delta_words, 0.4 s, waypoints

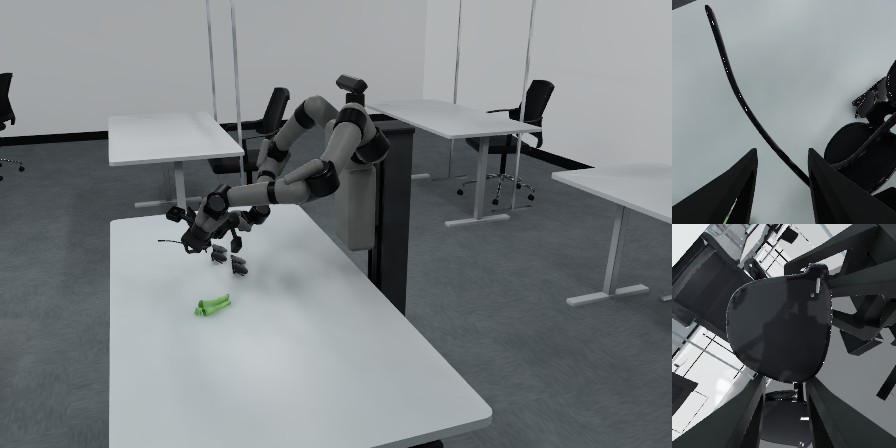R -425 646 1728, -68 -3 -73, 51 -74 -44, 29. L -432 673 1647, -45 72 53, 40 -37 84, 36. Base. Camera 840, 0 34 94, 100 0 0

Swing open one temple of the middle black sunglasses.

R tipaway 0 close 4 L left 2 down 5 near 7 tipaway 3 ccw 6 tipright 3 close 1 B500500500
